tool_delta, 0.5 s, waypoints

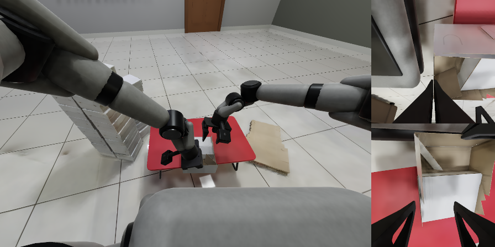R 109 449 343, -22 95 -23, -98 -22 4, 59. L 48 468 238, 35 94 -1, -1 1 100, 1. Base. Camera 542, 0 71 70, 100 0 0

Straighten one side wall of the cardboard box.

R497497512501499499502 L499498499500500500499 B500500500
